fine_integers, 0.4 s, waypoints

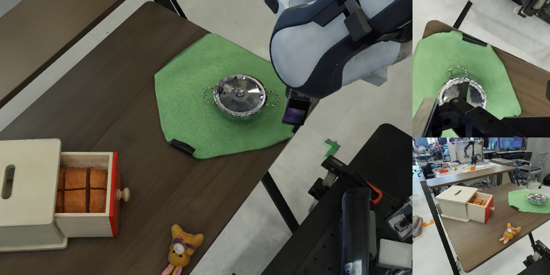R 465 -128 138, 6 0 -100, -52 85 -3, 88. Camera 236 332 816, 35 -39 -85, -74 -67 0
46504,-12801,13790,-8410,29674,-209,8840

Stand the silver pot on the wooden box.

51947,-18525,7113,-9360,28654,660,8840
